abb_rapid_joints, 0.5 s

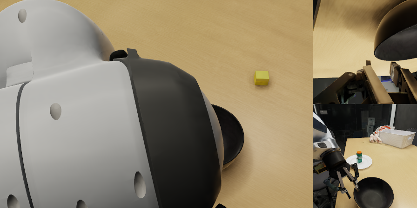R joints -21 -21 22 -166 -55 123 150, 286 -169 107, -10 -76 -64, 95 -26 16, 35. Camera -187 2 856, 63 -13 -77, -20 -98 0
MoveAbsJ [-20.9,-20.9,21.8,-166.4,-55.0,123.1,150.2], vmax, fine, tool0;
g_MoveTo 35.0;

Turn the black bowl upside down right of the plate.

MoveAbsJ [-23.6,-15.6,21.4,-166.3,-61.6,125.6,156.1], vmax, fine, tool0;
g_MoveTo 35.6;
